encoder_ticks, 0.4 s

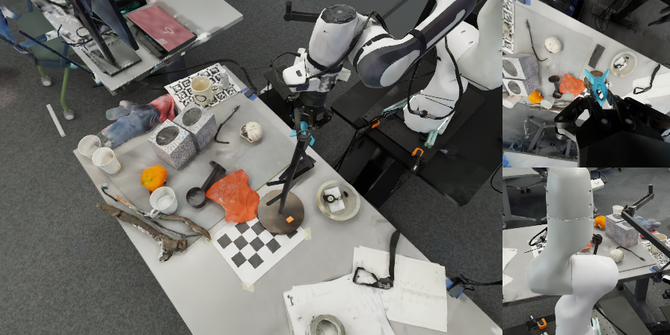R joints -19 -1 -3 -121 8 129 -43, 547 -192 345, 18 5 -98, -32 95 -1, 33. Camera 1023 101 1128, -31 -34 -89, -73 68 0
1836,2038,2016,670,2137,3512,1554,33

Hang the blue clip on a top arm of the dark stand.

1815,2103,1991,962,2188,3237,1266,0
